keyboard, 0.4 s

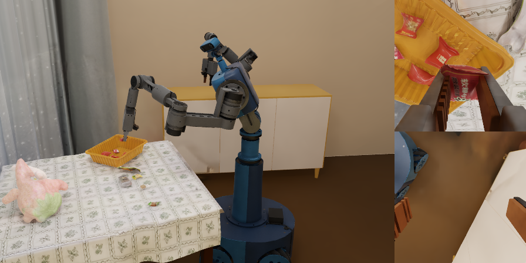R 71 572 2534, -11 99 0, -48 -6 88, 68. L -357 675 1755, -23 97 1, 16 5 -99, 16. Base. Head 35 43. Camera 818, 0 34 94, 100 0 0

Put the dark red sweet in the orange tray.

L> d7 f58 w106 k2 e30 j5 x6
